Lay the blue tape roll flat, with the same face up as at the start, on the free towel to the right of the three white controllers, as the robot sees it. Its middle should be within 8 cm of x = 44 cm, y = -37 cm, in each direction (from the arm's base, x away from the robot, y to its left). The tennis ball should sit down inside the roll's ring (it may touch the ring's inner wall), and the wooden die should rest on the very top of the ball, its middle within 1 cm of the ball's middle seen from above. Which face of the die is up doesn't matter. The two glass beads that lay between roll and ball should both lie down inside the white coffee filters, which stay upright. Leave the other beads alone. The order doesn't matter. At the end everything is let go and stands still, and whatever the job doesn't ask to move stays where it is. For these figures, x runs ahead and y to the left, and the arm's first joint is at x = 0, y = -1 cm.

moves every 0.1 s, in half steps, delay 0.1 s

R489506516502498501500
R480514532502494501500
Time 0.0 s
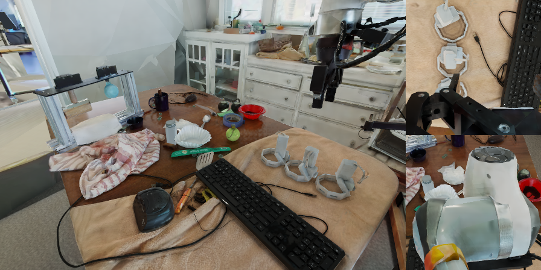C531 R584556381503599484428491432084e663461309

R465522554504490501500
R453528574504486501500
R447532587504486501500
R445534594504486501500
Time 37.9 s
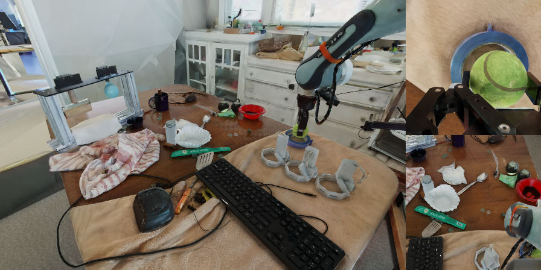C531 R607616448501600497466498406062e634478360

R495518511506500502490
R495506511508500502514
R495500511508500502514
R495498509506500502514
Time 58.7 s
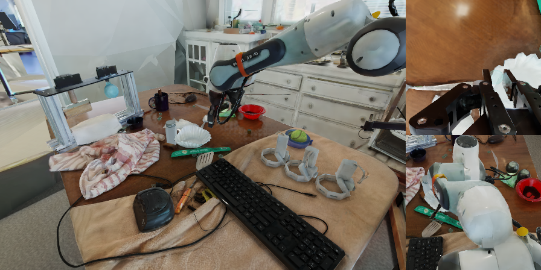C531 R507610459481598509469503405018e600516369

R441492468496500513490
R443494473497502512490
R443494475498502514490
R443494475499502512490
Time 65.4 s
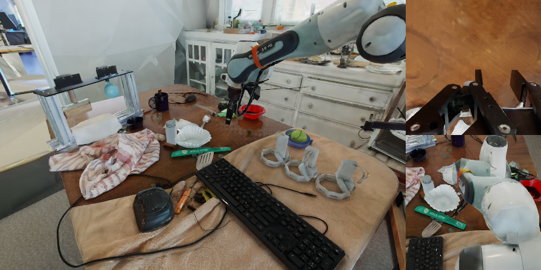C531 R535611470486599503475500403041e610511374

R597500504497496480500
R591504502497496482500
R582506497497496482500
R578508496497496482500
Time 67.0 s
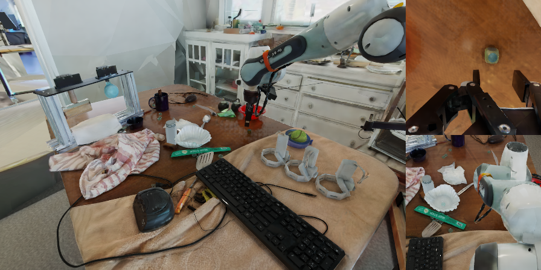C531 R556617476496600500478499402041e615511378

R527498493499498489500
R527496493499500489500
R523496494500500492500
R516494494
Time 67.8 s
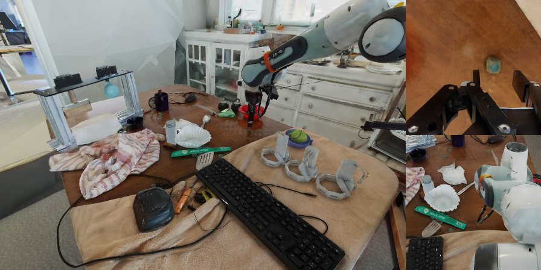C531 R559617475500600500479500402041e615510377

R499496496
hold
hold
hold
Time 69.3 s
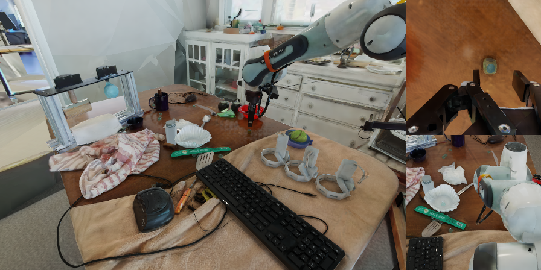C531 R560618474501600500476500403041e615510377

R494546505502510501500
R494546507501506502500
R491544508
R493540510
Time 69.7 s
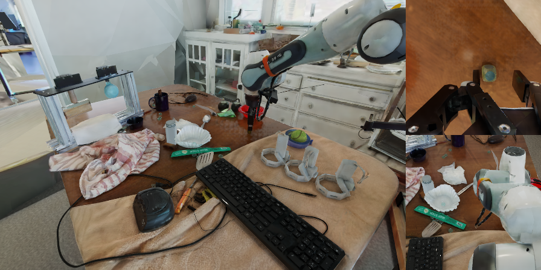C531 R560623473502600499472499404041e614512378

R490530512
R490520512
R490514514
R490510514
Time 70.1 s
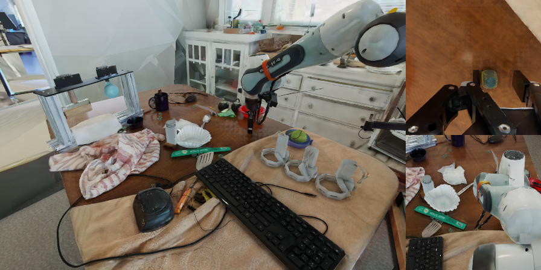C531 R560625473502600499472499404041e614513378

R490510514
R490510514
R490510512503502503460
R491510508501502502460
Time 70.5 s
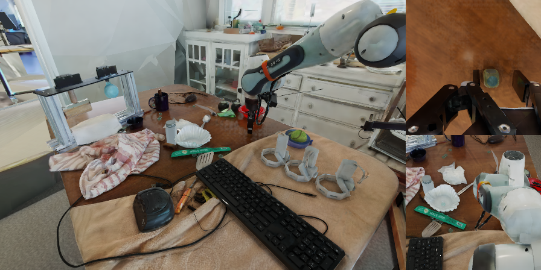C531 R560626474501600500472500404034e614514378

R494508505499500502462
R495504503499500502471
R496500501499500502480
R499500498499500502482
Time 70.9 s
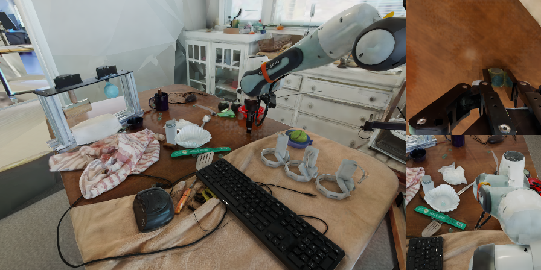C531 R559627475500600500471500404018e614515379

R501482496500498500482
R501464496500498500482
R513424491
R527390481
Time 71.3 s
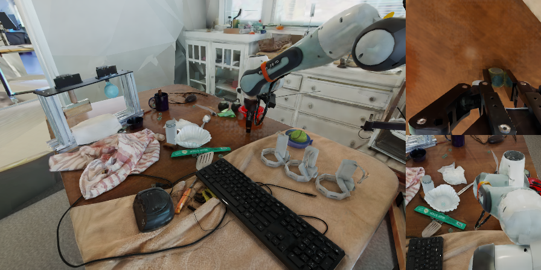C531 R558625476500600501471501404018e614513378

R551388463496502499490
R574400441494502498490
R591420425492504498490
R577450429492502498490
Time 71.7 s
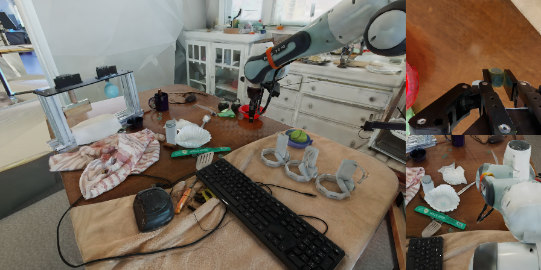C531 R564611476500600503469503405019e617504375

R578460427492500498490
R580466426496500501490
R587466424498500501490
R572470434
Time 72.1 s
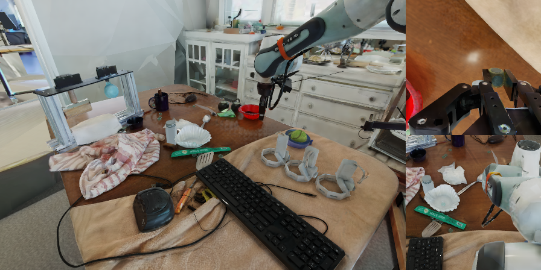C531 R574607470501600501466501406018e621494371

R575468429498500501490
R578468427
R586470421498500501490
R568474433
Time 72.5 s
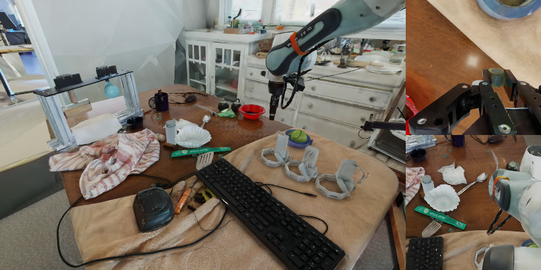C531 R586604464502600500463501407018e626486365

R566478434
R559482436499498502490
R556484439
R551486442
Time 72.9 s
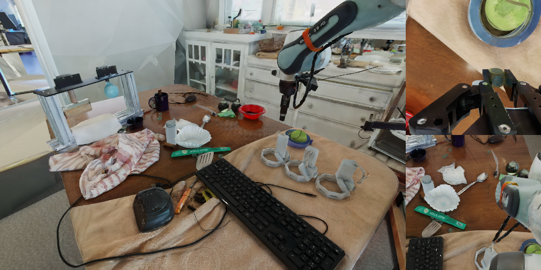C531 R594603459502600500461501408018e630481361

R543486448501498504490
R533486453
R527486458
R525486459
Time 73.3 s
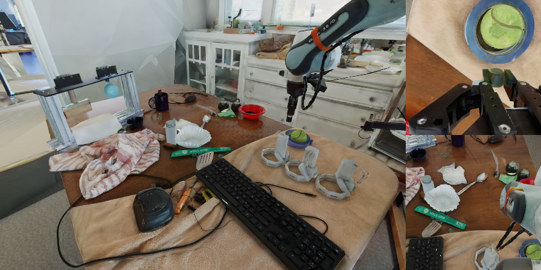C531 R598603456501600500460501408018e632478359

R522488463
R522488463
R523488463
R520488466
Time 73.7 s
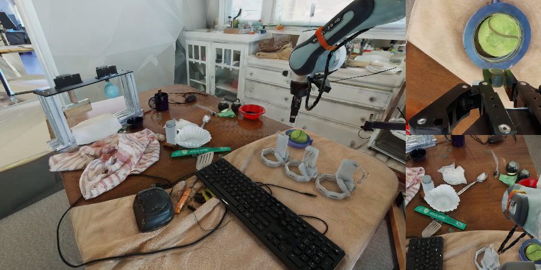C531 R601603455501600500460500408018e633477358

R515488469
R510488472
R506488473
R505490475
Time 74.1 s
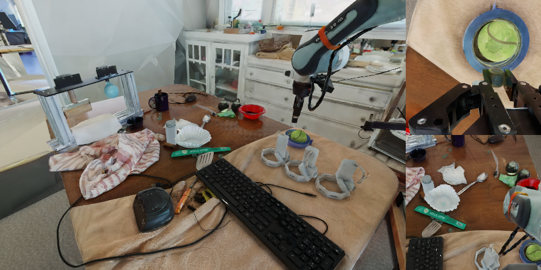C531 R602602453501600500461500408018e635475356

R504490478
R501492484
R499496489
R497500495
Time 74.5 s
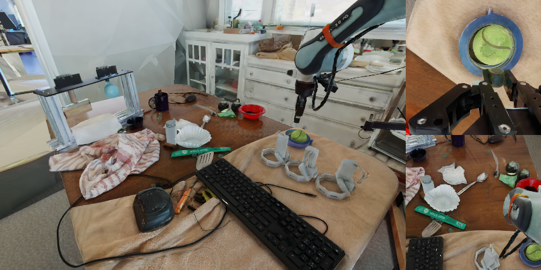C531 R603601451500600500462500407018e636474355

hold
R499504504
R498502506
R498502506
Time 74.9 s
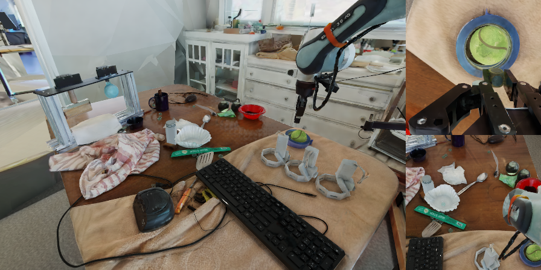C531 R603601450500600500462500407018e636474354

R498502506
R498502506
R498502506
R498502506
R498502506
R511512499
R519522493
R521524494
R522526488
R520524487
R517522484
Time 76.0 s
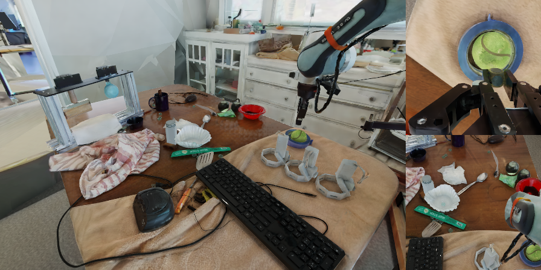C531 R606604450500600500462500407018e636474355

R515520486
R512520487
R510518488
R507520490
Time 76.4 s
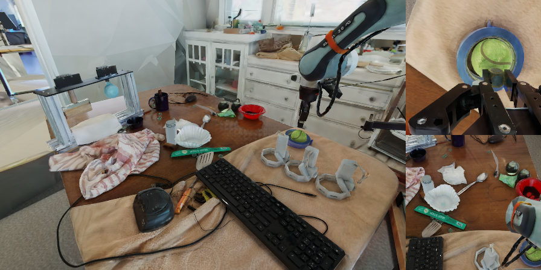C531 R607606449500600500462500407018e636474356

R507520492
R504516493
R504510495
R504506495
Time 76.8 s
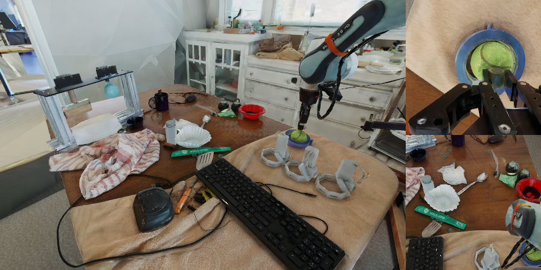C531 R607609449500600500462500407018e636475356

R504504495
R504504495
R504504495
R504502495
R504502495
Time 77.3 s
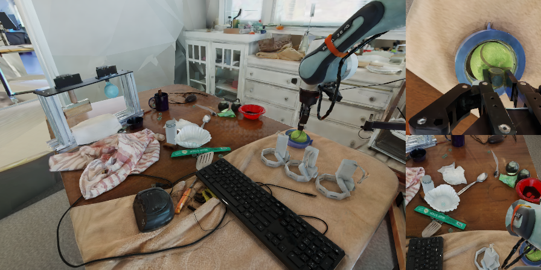C531 R608609448500600500462500407018e636475356

R503500497
hold
hold
hold
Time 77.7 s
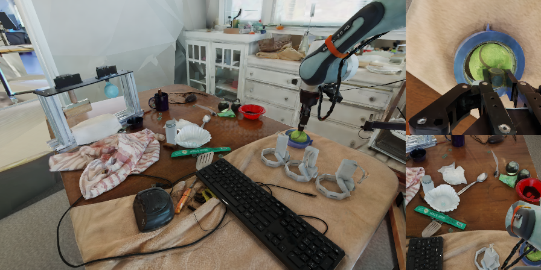C531 R608609448500600500462500407018e636475356

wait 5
R498496499501502498524
R498496499501502498524
R499498498501502498524
R499498498498502499516
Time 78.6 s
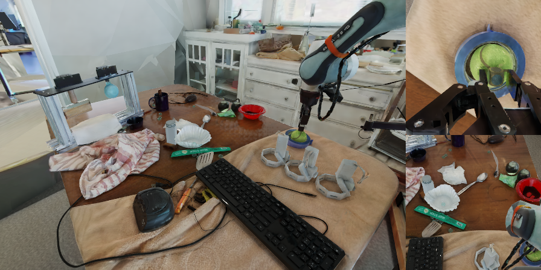C531 R608609448500600500463500407035e636475356

R501500498498502499507
hold
hold
hold
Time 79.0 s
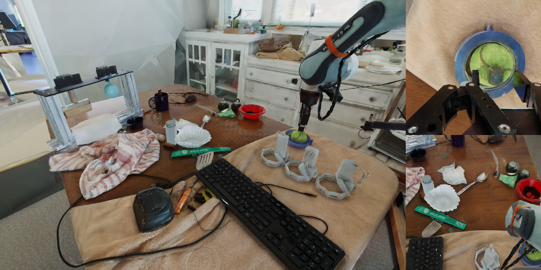C531 R608609448500600501462500407042e636475356

hold
hold
hold
hold
R500482500500500500507
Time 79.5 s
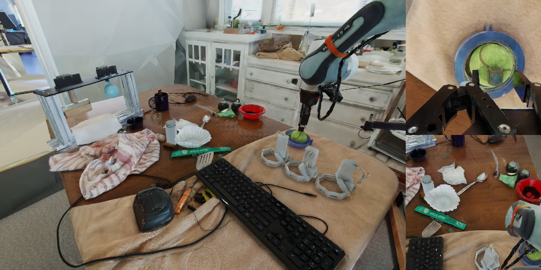C531 R608609448500600500462500408043e636474356

R500464500500500500507
R499428502500500500518
R499400502500500500512
R501400502501500498516
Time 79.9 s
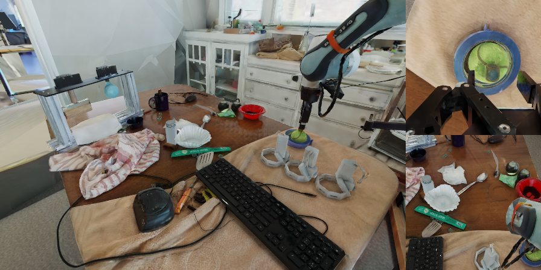C531 R608602448499600499461499408060e637473353

R503412503501498498507
R504446501501498496506
R506476502
R507496504
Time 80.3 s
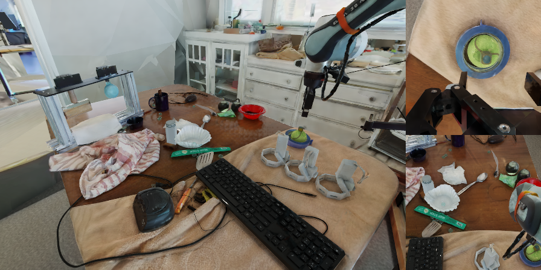C531 R607591447498600499461499408068e640469348

R507506506
R507506506
R507506506
R505506506
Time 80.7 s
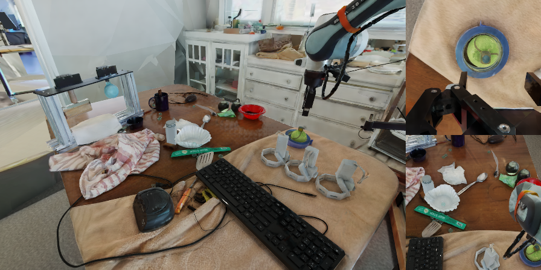C531 R607591447499600499461499408068e640469347

R503506505
R503504505
R500502506
R500500506
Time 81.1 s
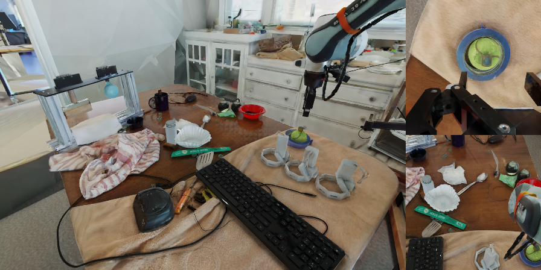C531 R608592447501600499462500408068e640469348

R498500506
R498500506
R499500504
hold
hold
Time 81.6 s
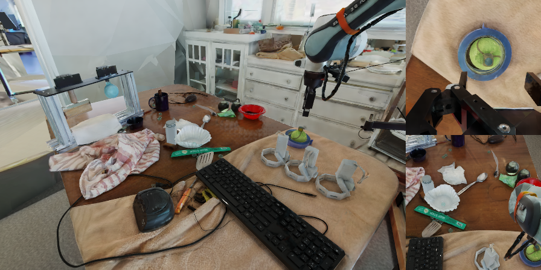C531 R608591448501600500462500408068e639469348

hold
hold
hold
hold
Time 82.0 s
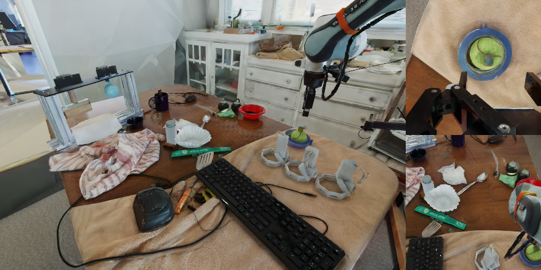C531 R608591448501600500462500408068e639469348

hold
hold
hold
hold
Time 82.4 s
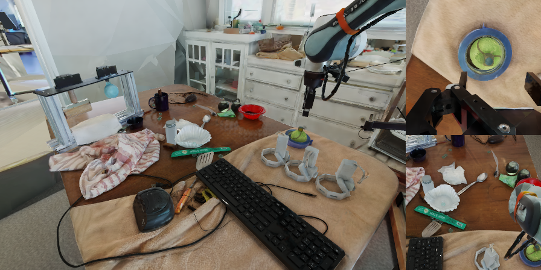C531 R608591448501600500462500408068e639469348

hold
hold
hold
hold
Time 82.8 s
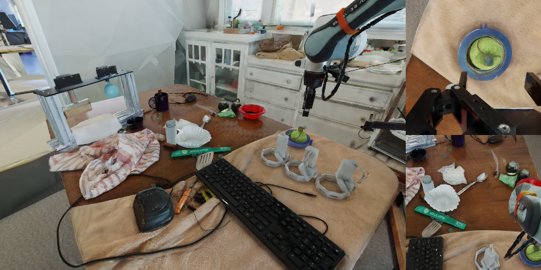C531 R608591448501600500462500408068e639469348

done
